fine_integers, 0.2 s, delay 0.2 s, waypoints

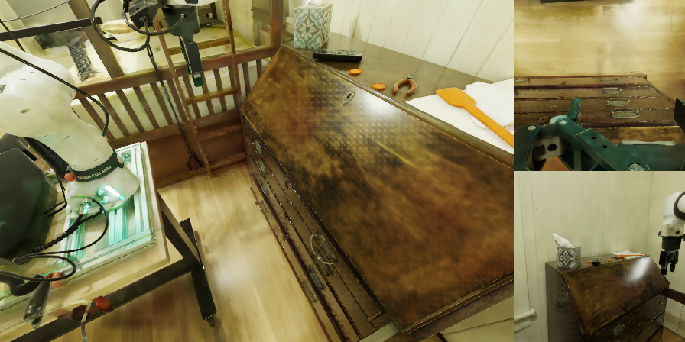R 348 -26 313, -7 5 -100, 7 100 5, 88. Camera 261 -635 536, 25 65 -72, 89 -44 -9
34847,-2625,31298,-1099,-30636,-752,8814

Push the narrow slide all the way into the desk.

35162,-11980,28432,-3918,-31130,-401,8325
